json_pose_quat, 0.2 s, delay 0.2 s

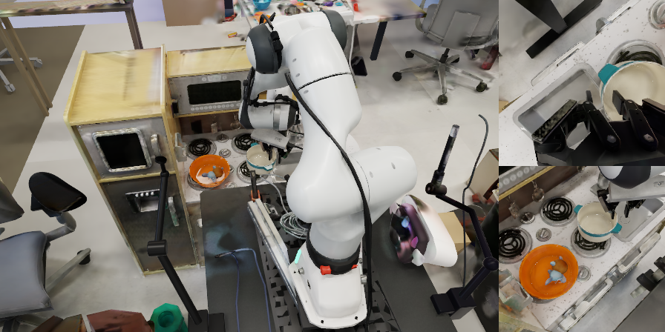R 540 36 159, -8 1 -100, 54 84 -4, 38. Camera -404 236 1169, 67 -7 -74, -10 -99 0
{"arm": {"position": [0.540, 0.036, 0.159], "rotation": [0.039, -0.285, -0.958, 0.007], "gripper": 0.038}}

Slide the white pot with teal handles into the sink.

{"arm": {"position": [0.550, 0.036, 0.134], "rotation": [0.024, -0.285, -0.958, 0.005]}}
